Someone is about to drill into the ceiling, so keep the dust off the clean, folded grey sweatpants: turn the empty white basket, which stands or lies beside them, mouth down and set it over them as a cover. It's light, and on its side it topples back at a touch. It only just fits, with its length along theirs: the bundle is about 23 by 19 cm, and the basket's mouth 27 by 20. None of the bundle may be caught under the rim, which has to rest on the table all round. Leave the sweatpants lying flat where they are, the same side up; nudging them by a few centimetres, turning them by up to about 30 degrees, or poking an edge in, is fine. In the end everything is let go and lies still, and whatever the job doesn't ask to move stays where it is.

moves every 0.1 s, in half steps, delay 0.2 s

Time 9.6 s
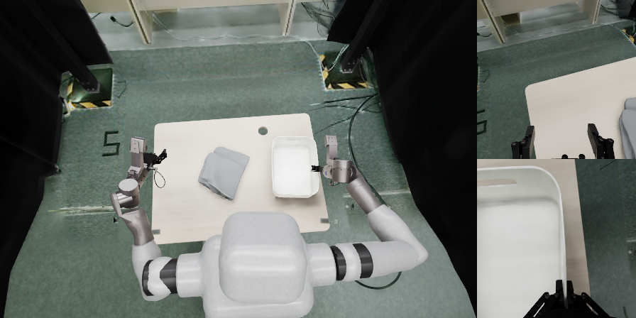C570 R585806350488592536599515494003e627729256 L416768360515555582598501482071e428759231

R446500492508504527498 L553522458507508489500
R453502490508504523498 L547522462505506488500
R451502490508504525498 L545522461505506490500
R444500492508504529498 L553520458507508489500
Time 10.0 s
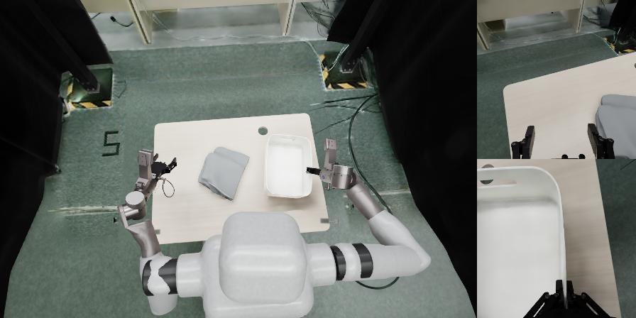C570 R577805348476588541595530492003e628729252 L426772352523550583597495476071e436759221

R453502490506504525498 L549522462505506488500
R453502490508506523498 L549522462503506488500
R444500492510506527498 L555520458505506488500e516474445
R449500490506504525498 L549520462505504490500e506472446
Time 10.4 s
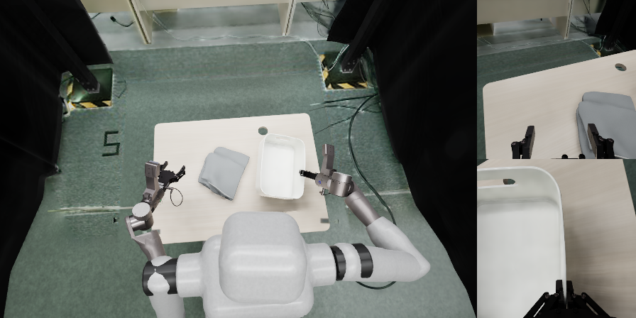C570 R568807346464581546589545491003e627730248 L435775345530544584595489471071e443757212

R453500490506504525498 L547524458503506490500
R446500492510506529498 L554522456505506488500
R451502490506506525498 L549522460503504488500
R453504488506506525498 L549524460503504488500e493468457
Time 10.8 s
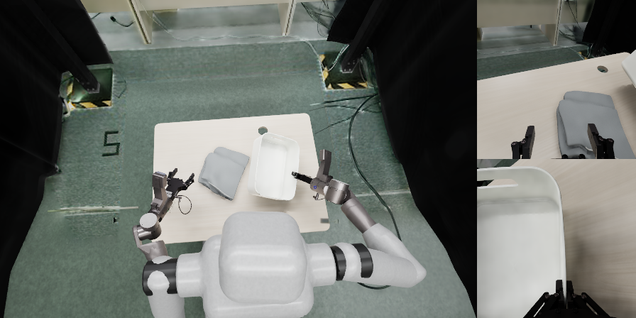C570 R559807345452571552580560492003e624733243 L445778338537537585593484467071e446752203

R446498492510506527498 L554522456505504488500e484462455
R453500490506504525498 L549528458501506492500
R453500490506504525498 L549524458501504490500
R448498494510506527498e462532475 L553520458505504488500
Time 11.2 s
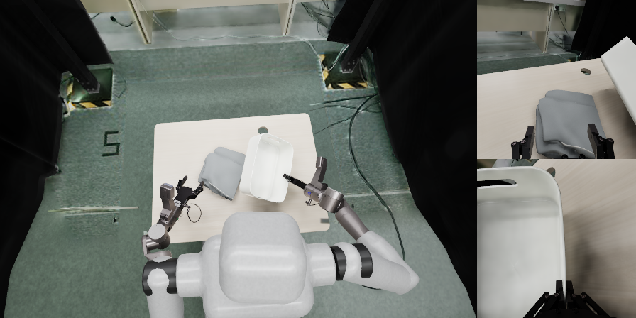C570 R549809342444560557569572492003e620738238 L454781330541531586591479464071e447746195

R451500490506506525498e464530475 L549522460503504490500e480470472
R452500492506506527498 L549524460503504490500e470472474
R450496494510506529498 L558524452505506490500
R454498492508506525498 L549524458503504490500
